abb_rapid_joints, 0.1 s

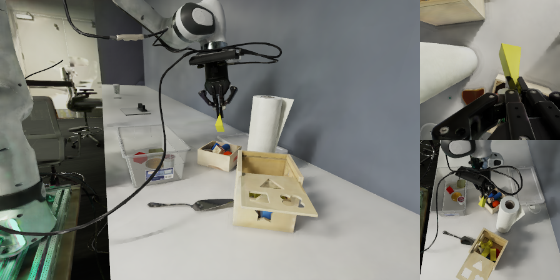R joints -1 0 5 -114 -18 115 -40, 560 -27 212, 2 -26 -97, -78 60 -18, 7. Camera 217 -640 351, 43 85 -31, 90 -44 4
MoveAbsJ [-1.0,0.2,4.7,-114.4,-17.7,114.5,-39.7], vmax, fine, tool0;
g_MoveTo 7.5;

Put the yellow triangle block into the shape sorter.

MoveAbsJ [-3.7,-3.2,1.6,-116.5,-14.9,113.7,-50.2], vmax, fine, tool0;
g_MoveTo 0.0;
